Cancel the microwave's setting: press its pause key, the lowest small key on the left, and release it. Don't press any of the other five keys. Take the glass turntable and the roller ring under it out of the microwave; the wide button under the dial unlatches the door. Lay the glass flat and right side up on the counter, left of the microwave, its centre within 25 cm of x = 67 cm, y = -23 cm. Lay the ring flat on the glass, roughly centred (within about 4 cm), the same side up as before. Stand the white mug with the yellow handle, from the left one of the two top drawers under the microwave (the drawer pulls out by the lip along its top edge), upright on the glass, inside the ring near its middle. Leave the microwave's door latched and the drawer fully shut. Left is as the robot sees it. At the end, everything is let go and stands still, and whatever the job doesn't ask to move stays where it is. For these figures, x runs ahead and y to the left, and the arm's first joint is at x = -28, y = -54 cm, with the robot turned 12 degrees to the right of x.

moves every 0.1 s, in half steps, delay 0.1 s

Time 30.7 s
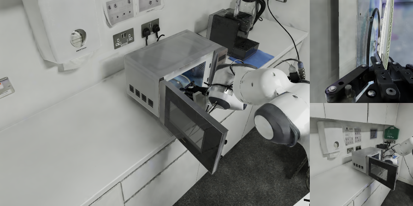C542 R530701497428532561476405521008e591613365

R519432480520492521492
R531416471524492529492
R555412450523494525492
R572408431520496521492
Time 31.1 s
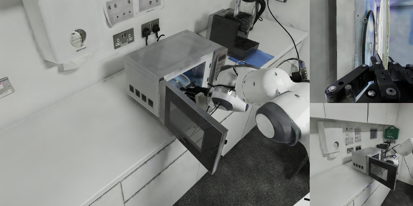C542 R531699496424525559481403517009e593612365

R587410410517498516492
R594412396514498515492
R595414383511496511492
R598418378511496509491
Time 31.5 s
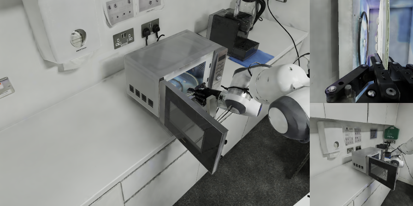C542 R541695488422520559485402513009e599605361

R599420376511496509491
R598420374511496511491
R605416374511494511491
R607410376513494511491
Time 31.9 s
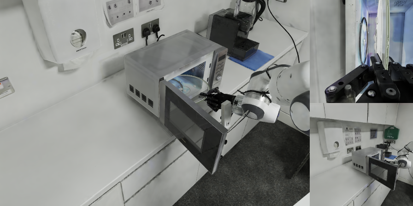C542 R554692475421521558484402514009e607596352

R616400377513494511491
R619392374514492513491
R620384376514492513490
R615376375512490515490
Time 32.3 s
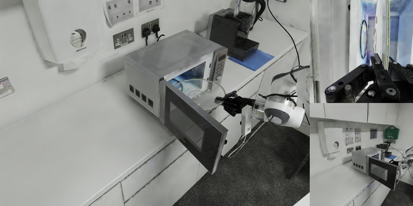C542 R571687462420523556482403513009e617589341

R591360386511490518490
R568344399509490518490
R534320418509490518490
R511304433509490516490
